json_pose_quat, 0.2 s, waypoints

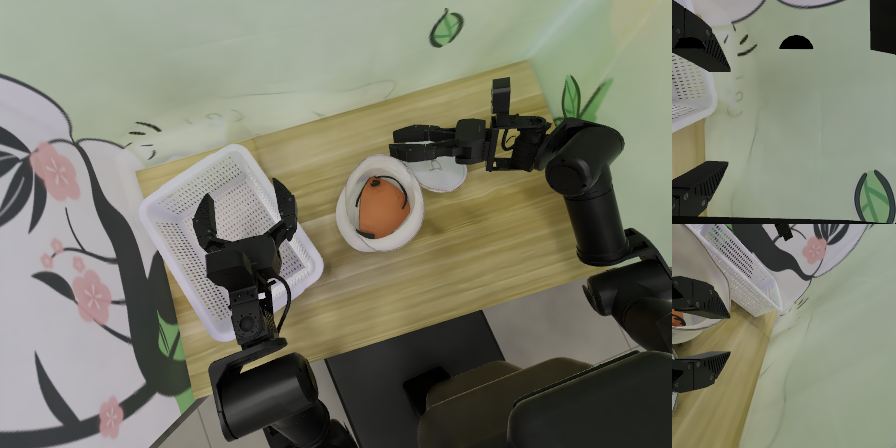R 482 -79 113, 44 83 -34, 63 -55 -54, 43. L 484 234 244, 95 -13 -30, -14 -99 -1, 108. Camera 284 142 839, 12 -5 -99, -38 -93 0
{"right": {"position": [0.482, -0.079, 0.113], "rotation": [0.433, -0.796, -0.190, -0.379], "gripper": 0.043}, "left": {"position": [0.484, 0.234, 0.244], "rotation": [0.037, 0.803, -0.062, 0.592], "gripper": 0.108}}

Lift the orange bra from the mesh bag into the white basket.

{"right": {"position": [0.470, -0.078, 0.106], "rotation": [0.430, -0.806, -0.206, -0.351], "gripper": 0.042}}
